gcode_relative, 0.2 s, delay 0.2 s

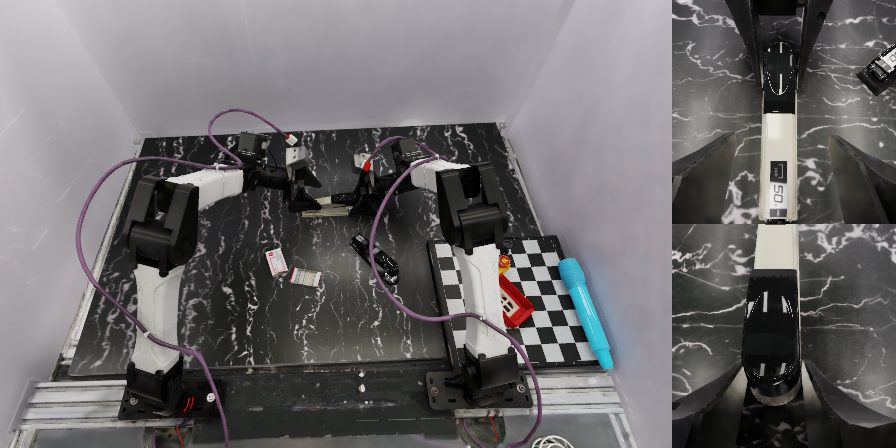R 460 -75 19, -2 92 -38, 100 1 -2, 36. L 457 10 79, 2 -95 -32, -100 -3 3, 66. Camera -129 -37 835, 55 0 -84, -3 -100 -2

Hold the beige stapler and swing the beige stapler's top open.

T1 G91 G1 X0.0 Y0.0 Z0.0 A0.0 B0.0 C0.0 S0.0
T2 G91 G1 X0.7 Y-10.7 Z-4.4 A0.1 B-0.2 C-0.2 S65.8
